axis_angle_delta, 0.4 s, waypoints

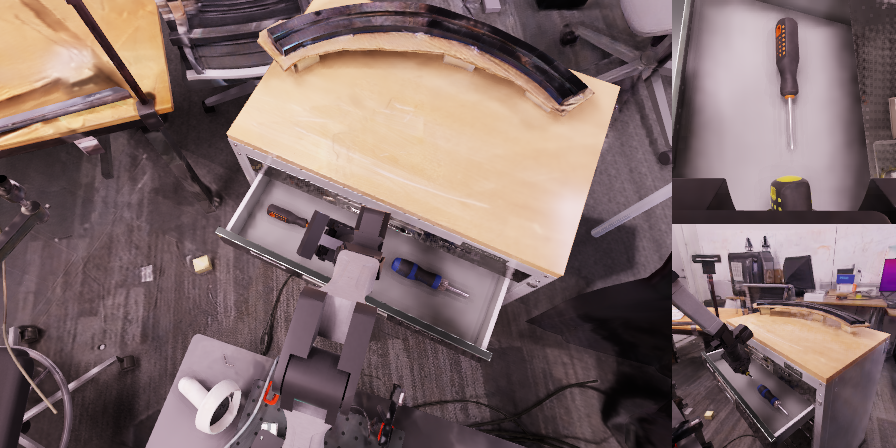R 433 112 -149, 28 52 -81, 94 1 34, 30. Camera 168 -5 770, 30 17 -94, 44 -90 -2

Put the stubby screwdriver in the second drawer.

position: 1.4 0.0 -2.1; rotation: 0.11 -0.97 0.23 4.2; gripper: 1.0
